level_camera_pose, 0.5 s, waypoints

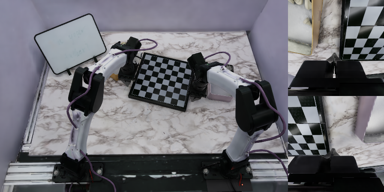R 236 914 493, 5 97 22, 96 2 -28, 0. L -72 919 578, 6 98 19, 96 -1 -28, 0. Camera 953, 1 88 48, 100 -1 0
R559728373505597522596502472000 L482730394506598519596499472000

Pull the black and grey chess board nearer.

R559733373505598520596501473000 L482733394506598518596499472000
